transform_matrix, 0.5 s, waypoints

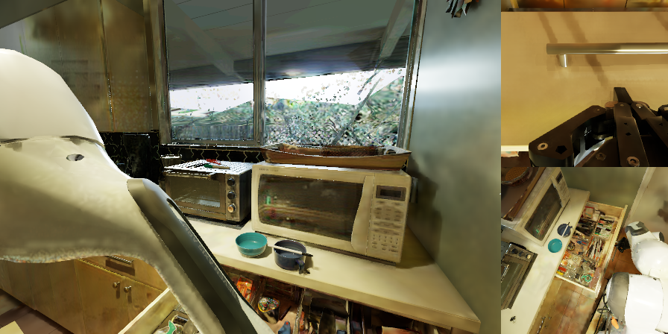R 216 -510 -81, 58 9 -81, -15 99 1, 0. Camera 33 -602 431, 86 49 -17, 49 -87 0
matrix: -0.803 -0.146 0.579 0.216 -0.113 0.989 0.093 -0.510 -0.586 0.009 -0.810 -0.081; gripper: 0.000

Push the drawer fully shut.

matrix: -0.803 -0.127 0.582 0.310 -0.097 0.992 0.081 -0.502 -0.588 0.008 -0.809 -0.083
